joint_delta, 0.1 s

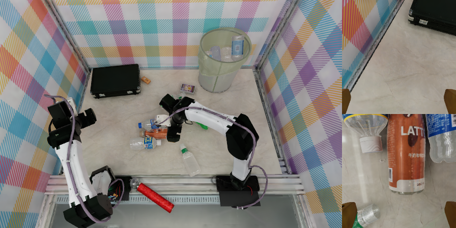R joints 49 107 86 -58 -8 -36, 241 7 108, 2 23 -97, 100 -7 1, 87. L joints 25 50 59 -53 1 0, 235 415 253, 65 30 -70, 42 -91 0, 91. Camera -159 -1 970, 50 1 -87, 0 -100 -2

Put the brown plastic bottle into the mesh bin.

R502551470581498510501 L500500500500500500501
